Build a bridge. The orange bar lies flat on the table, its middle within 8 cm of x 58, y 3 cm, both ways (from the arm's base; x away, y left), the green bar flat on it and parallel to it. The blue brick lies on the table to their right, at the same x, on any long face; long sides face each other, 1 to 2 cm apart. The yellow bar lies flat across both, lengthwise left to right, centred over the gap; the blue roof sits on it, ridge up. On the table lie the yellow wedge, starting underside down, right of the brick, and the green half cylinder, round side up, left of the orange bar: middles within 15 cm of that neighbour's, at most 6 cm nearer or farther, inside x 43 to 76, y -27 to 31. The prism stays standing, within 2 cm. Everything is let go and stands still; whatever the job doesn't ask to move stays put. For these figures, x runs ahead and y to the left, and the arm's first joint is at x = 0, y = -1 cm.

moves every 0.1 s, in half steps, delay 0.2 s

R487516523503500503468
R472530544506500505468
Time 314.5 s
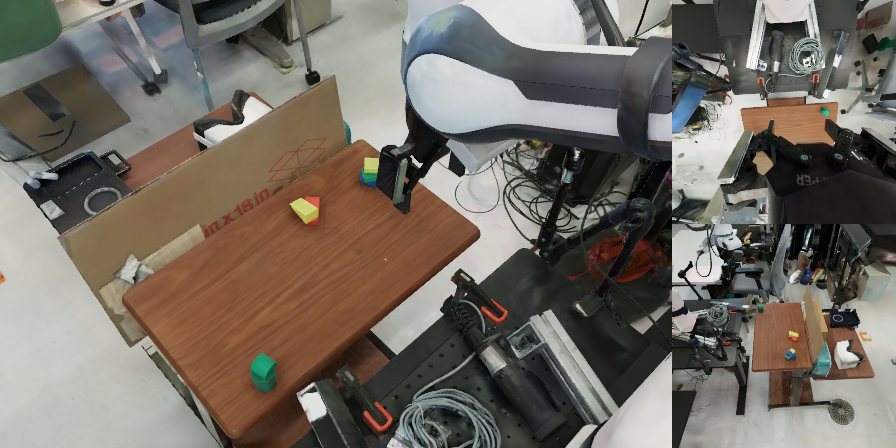C553 R526646371503600497423500437088e602558284

R473532545506500505470
R471542554503502503480
R469548563500502500490
R463552573
R471538561
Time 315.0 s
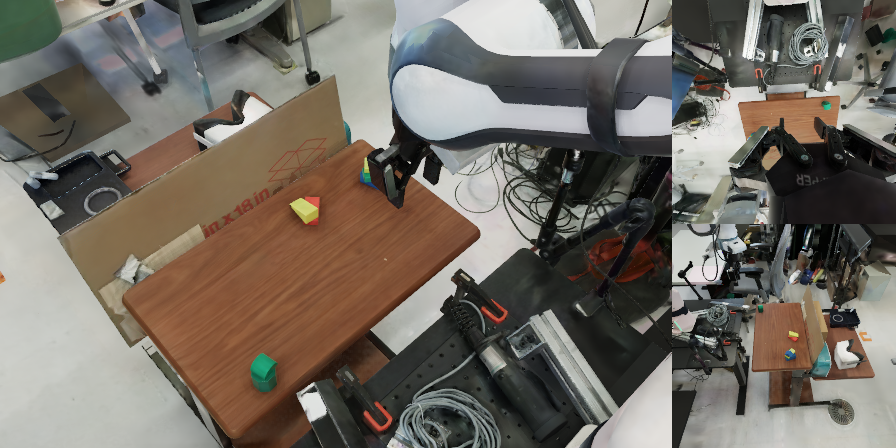C553 R521652377499600501422500437055e598556289

R467538566
R464540569
R460546578
R469536563
R470542566
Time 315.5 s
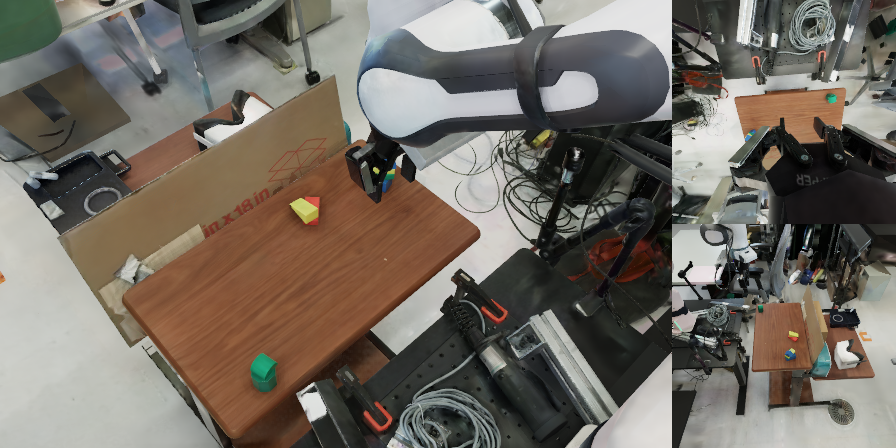C553 R515660387499600500421499438055e589554300

R466546570
R462552578501500498500
R471540564
R470544566
R467548569
